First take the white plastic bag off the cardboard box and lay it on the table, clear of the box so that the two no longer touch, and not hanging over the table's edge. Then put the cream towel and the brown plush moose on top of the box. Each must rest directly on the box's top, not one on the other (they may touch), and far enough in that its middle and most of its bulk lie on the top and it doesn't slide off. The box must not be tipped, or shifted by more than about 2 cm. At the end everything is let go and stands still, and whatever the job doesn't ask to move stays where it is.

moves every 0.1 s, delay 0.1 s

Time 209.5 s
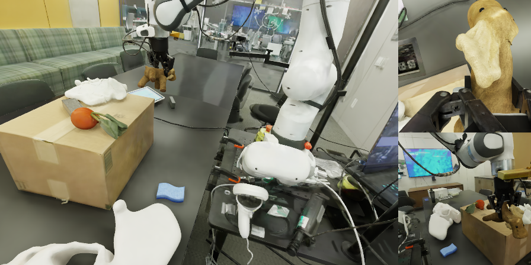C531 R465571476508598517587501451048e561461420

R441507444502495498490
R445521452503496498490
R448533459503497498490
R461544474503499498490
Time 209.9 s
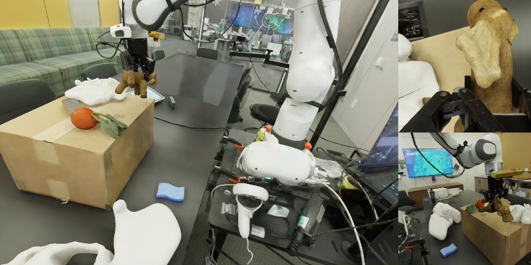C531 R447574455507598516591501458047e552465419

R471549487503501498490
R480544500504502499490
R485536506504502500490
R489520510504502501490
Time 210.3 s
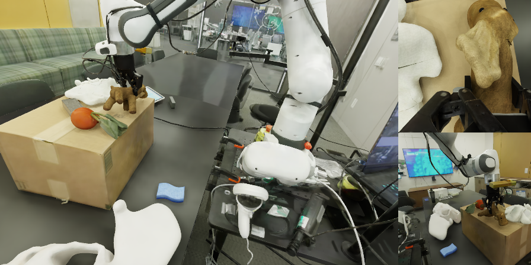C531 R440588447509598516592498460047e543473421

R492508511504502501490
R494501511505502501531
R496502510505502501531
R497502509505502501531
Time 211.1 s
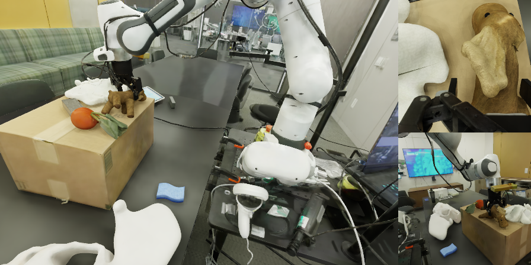C531 R437592449509598519591500458079e540476422

hold
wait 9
R500484497
R500469493
R503447489
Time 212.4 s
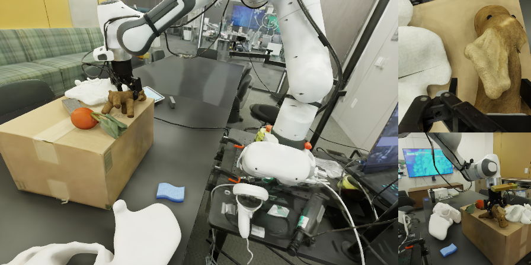C531 R436591450508598519591501458078e540476422

R508429484
R518423482
R525423482498499497500
R529435485498499497500
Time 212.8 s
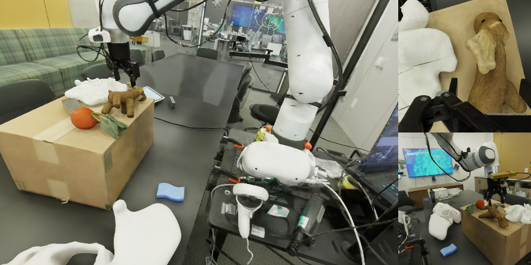C531 R436573447506598521590503457078e545470418

R531447487497499497500
R527469490497499497500
R522485492497498497500
R518497494497498497500
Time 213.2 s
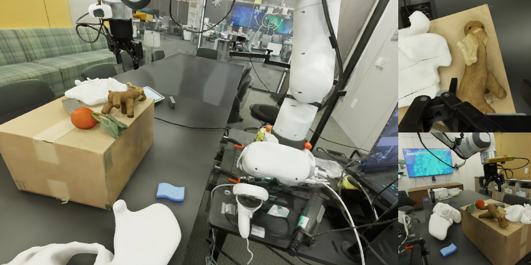C531 R439557445506597522590504457078e551464414

R516501494497499497500
R514501495497499497500
R513500495497499497500
R511498496497499498500
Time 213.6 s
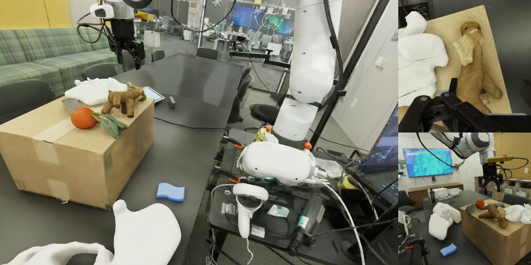C531 R441558444507597521590503457078e553463413

R508497497
R505497498
R503499499
R500500499
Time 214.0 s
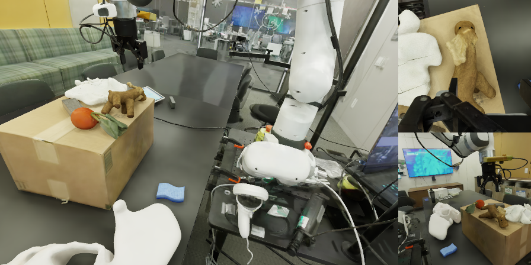C531 R444557443508598519591500458078e554463413

hold
hold
hold
hold
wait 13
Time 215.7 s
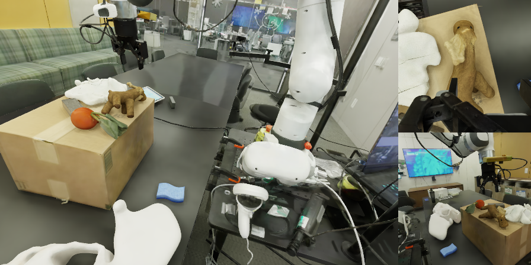C531 R444557443508598519591500458078e554462413

hold
hold
hold
hold
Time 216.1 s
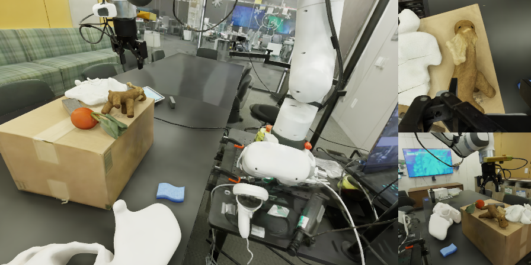C531 R444557443508598519591500458078e554463413

hold
hold
hold
hold
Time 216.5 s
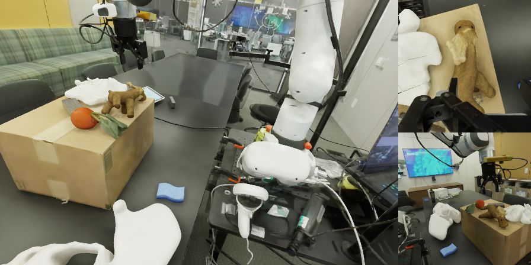C531 R444557443508598519591500458078e554463413

hold
hold
hold
hold
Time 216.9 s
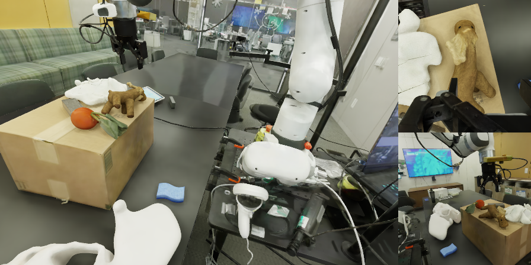C531 R444557443508598519591500458078e554463413

hold
hold
hold
hold
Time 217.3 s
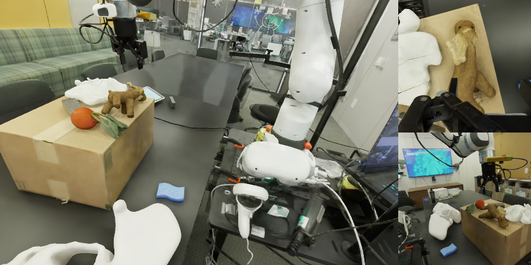C531 R444557443508598519591500458078e554463413

done
